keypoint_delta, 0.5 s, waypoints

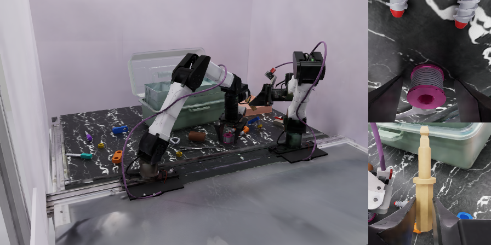R 316 458 1401, -91 12 40, 42 31 85, 20. L 189 568 1243, 6 99 14, 89 1 -46, 66. Camera 583, 0 37 93, 100 0 0

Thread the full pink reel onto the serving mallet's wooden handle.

R500500500509507518492494484 L501500502456497530553499480
